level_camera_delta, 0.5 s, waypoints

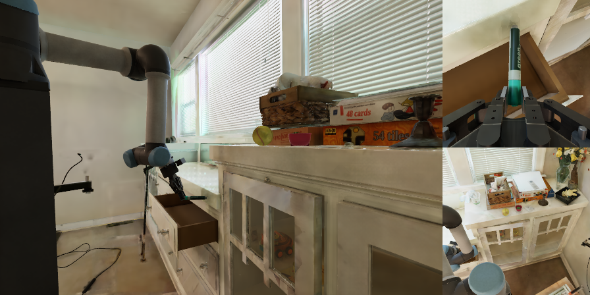R -187 251 994, 42 91 1, 0 1 -100, 17. Camera 21, 0 3 100, 100 2 0

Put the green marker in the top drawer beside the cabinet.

R526642527500500500483
